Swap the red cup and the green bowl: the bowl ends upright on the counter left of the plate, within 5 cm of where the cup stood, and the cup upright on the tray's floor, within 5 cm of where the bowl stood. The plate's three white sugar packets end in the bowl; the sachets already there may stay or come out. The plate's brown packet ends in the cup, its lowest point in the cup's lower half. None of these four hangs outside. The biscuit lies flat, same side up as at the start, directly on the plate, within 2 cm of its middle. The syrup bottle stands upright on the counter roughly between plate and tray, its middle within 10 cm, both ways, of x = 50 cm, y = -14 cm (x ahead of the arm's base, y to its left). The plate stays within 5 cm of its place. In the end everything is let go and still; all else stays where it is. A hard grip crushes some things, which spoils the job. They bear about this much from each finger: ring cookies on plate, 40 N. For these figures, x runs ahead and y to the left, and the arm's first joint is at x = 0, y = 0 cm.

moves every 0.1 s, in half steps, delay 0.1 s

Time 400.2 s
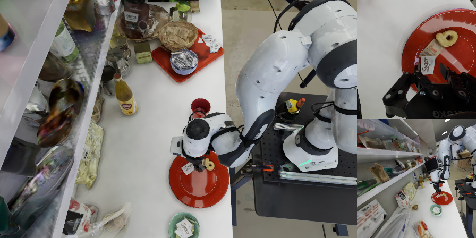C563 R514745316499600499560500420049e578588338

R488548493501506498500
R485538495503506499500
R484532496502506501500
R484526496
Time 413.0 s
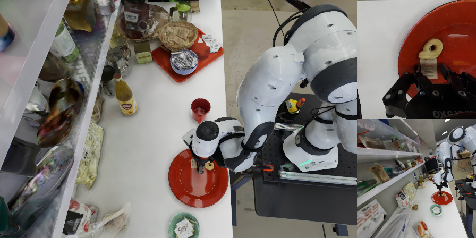C563 R522752319500600500494500400050e576590331

R501504504
R502502505
R503502503
R503502503
R503502503
R503502503
R503502503
R504502501
R504502501
R504502501
R504502501498500499479
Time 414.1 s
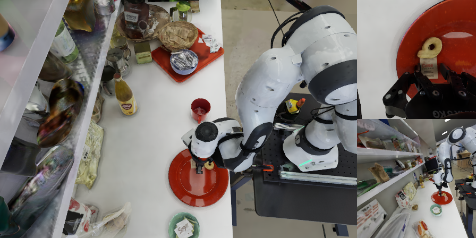C563 R521753319499600500494500400050e575590331

R504502501498500499479
R504502501498500499482
R507504498498498499486
R507504498498498499486
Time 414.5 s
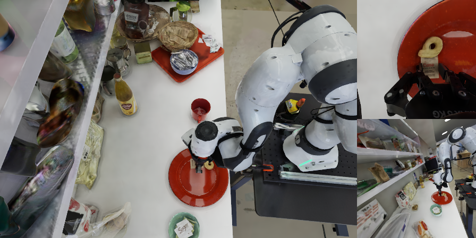C563 R521752319499600500493500400043e575590331

R507504498498498499486
R507504498
R507504498
R507504498
R507504498
R507504498
R507504498
R507504498
R507504498
R507504498
R507504498
R507504498
R507504498
R507504498
R507504498
R507504498
R507504498
R507504498
R499494497
R492484497
R494456500
R495428502
R501398528497504490490
R507370551494512481490
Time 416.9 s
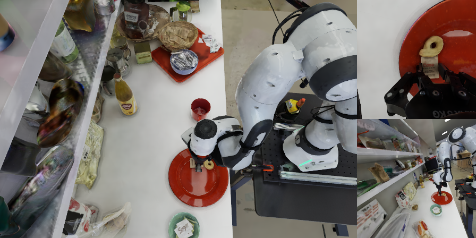C563 R520750320500600500492500400042e577589333

R514352579492518474490
R517346593489520471490
R521368607488520468490
R523392613486522467490
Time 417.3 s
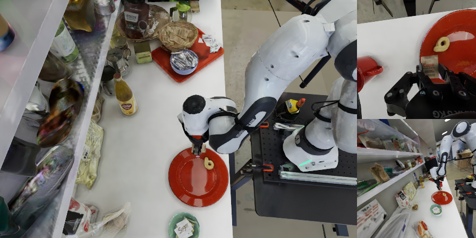C563 R522737332512599497483500401042e587582338

R519430619484522467490
R515458624484524467490
R508476624482524466490
R500488623482524468490
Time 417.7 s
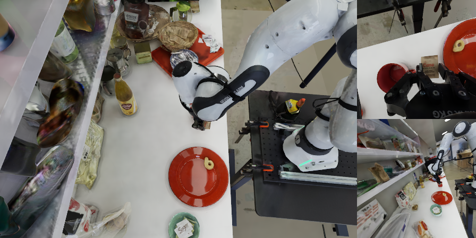C563 R527725357531595491468501405042e591581345

R493492608483520471490
R485494595484516475490
R481492563486510480490
R478488539488506485490
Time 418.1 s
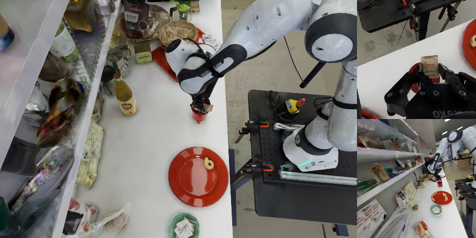C563 R531726377543588481457502410042e584587354

R475482510490502492490
R475478493492498497490
R478474484494498500490
R481472481493496502490
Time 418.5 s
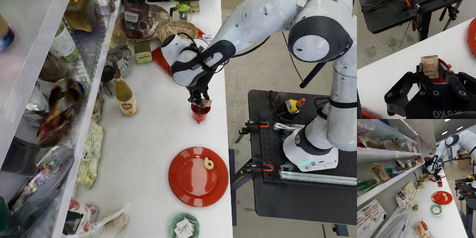C563 R530728383547585478454502411042e580592358

R481472481495496502490
R484472479495496502490
R484474479495498502490
R490480481
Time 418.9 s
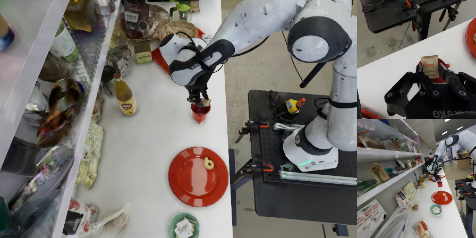C563 R529726383548585478455502411042e580592358

R495486485
R499490491
R501494496
R505498498
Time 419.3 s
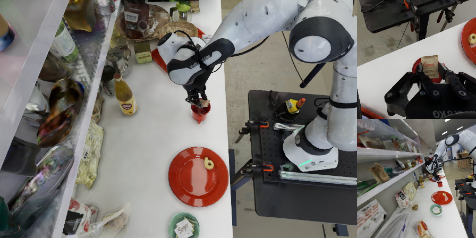C563 R527724381547585477455500410042e580592357

R504502499
R506502500
R506502500
R504502499
hold
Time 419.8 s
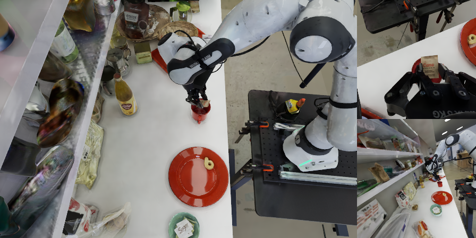C563 R528724380547585476455500411042e580591357

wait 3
R499502504
R499502504
R497502501
R497502501
hold
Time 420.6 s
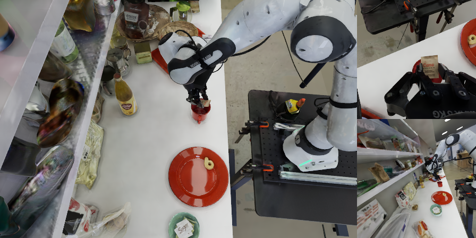C563 R528724381547585476455500411042e581591357

hold
hold
hold
R500520500
R500538500
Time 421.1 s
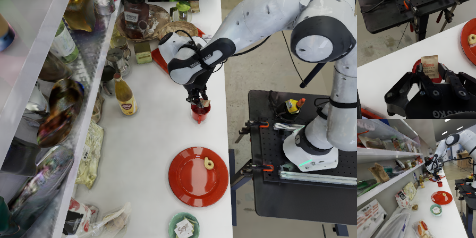C563 R528724381547585476455500411042e581591357

R500556500
R500568500
R497570501
R497566503
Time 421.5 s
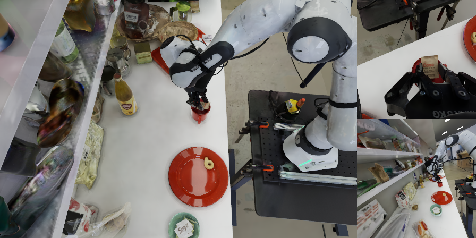C563 R529730380546586476455500411042e579593358

R494548504
R492530504
R492516505
R489510507
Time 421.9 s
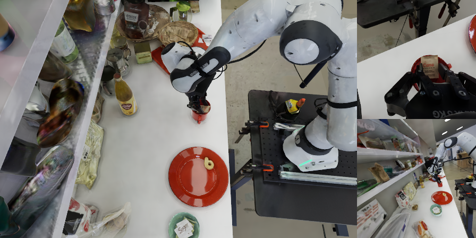C563 R529735380546585476455499411042e577596359

R489510507
R490510505
R492510505
R494508504
R497506501
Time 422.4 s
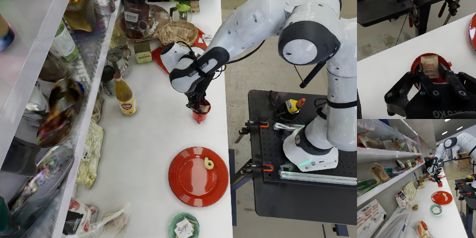C563 R528736380546585476455499411042e576596360

hold
hold
R503494499
R503494499
